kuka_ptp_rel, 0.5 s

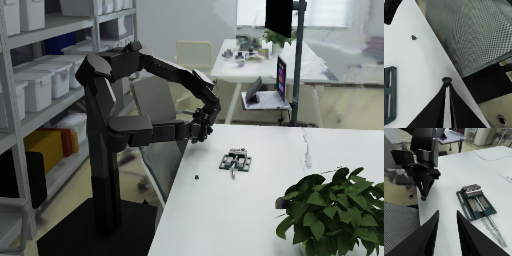R joints -52 38 69 -87 -58 35 25, 444 -40 149, 14 85 -51, 99 -17 0, 34. L joints 56 -37 -80 82 44 -57 -18, 371 67 76, -20 -71 -67, -97 25 2, 7. Camera 983 -1670 813, -32 88 -34, 94 34 0

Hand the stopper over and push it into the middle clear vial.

R: PTP_REL {A1 1.85, A2 -0.51, A3 -1.60, A4 -4.30, A5 -0.48, A6 -8.48, A7 1.15}
R: GRIP(34.9)
L: PTP_REL {A1 2.89, A2 5.97, A3 3.82, A4 -11.95, A5 -2.08, A6 -8.52, A7 12.95}
L: GRIP(0.0)
